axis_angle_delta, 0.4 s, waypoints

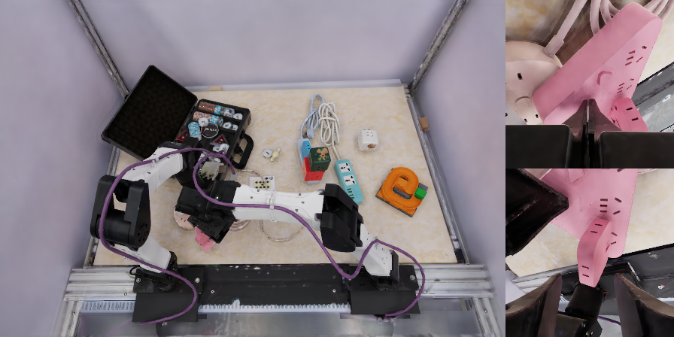R 121 191 122, 25 23 -94, -52 -79 -33, 53. L 190 209 69, -19 -31 -93, -44 -82 36, 0. Camera -173 22 982, 49 3 -87, 0 -100 -4

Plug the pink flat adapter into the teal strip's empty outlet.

right position: 0.0 -0.2 -2.6; rotation: -0.66 0.61 0.44 3.1; gripper: 5.4
left position: 1.4 1.1 -2.4; rotation: 0.65 -0.63 -0.43 5.5
